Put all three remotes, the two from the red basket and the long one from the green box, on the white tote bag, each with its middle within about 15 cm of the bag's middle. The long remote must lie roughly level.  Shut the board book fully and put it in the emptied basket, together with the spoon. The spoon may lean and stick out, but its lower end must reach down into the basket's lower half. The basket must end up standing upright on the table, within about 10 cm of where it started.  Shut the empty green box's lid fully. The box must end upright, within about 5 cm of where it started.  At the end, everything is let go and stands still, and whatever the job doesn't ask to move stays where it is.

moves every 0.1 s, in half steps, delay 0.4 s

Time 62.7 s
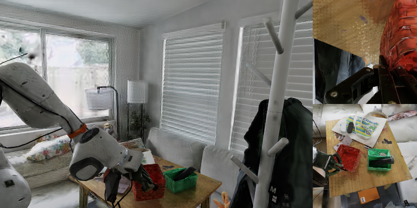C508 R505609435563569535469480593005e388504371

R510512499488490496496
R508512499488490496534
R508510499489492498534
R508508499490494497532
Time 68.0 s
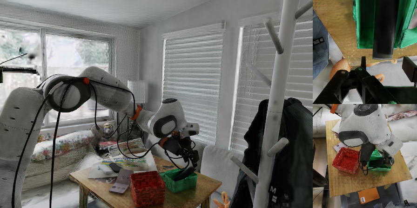C508 R547606484536590523447500585060e428515408

R513506512
R508502510
R507502508502500495460
R505500509502500495460
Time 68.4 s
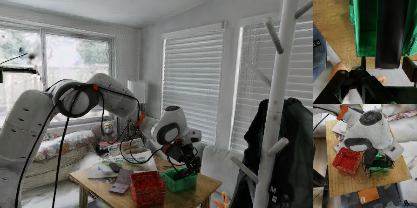C508 R551613486536590523448500585060e433519411

R505500509502500495460
R505500507501500496460
R501502504501500497462
R501504502499500498462
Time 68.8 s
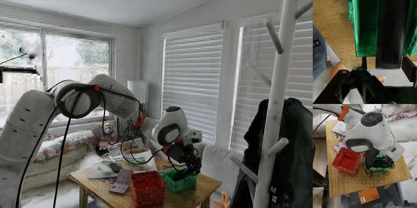C508 R552613486537590523448500585053e434519411

R502494499499500498462
R502484499
R504454499
R508426497
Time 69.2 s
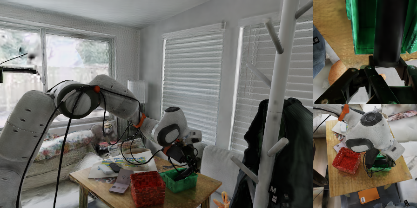C508 R552613487538589524447500585038e434520411

R507404495
R500392489
R495406487
R491424486498500505490
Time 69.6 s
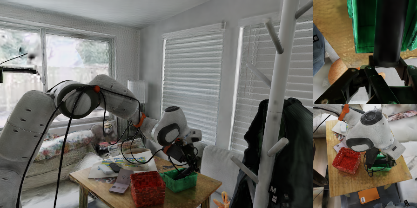C508 R553612488539589524447500585038e434520412

R488454485498500505490
R486476486496500508490
R486488486496500508490
R486490486496500508490
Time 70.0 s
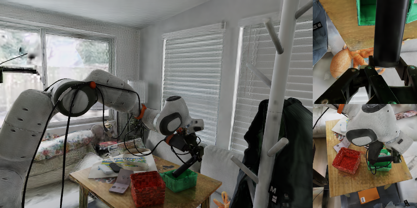C508 R556599489541588525447500585038e432518411

R489490487498500505490
R489488487
R490488489
R490490491
